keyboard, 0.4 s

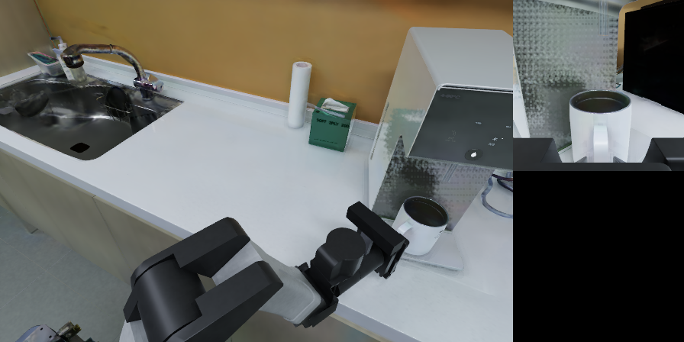R 284 483 352, 85 -7 53, 53 0 -85, 29. Camera 544, 0 65 76, 100 0 0

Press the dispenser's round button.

> a7 r6 s5
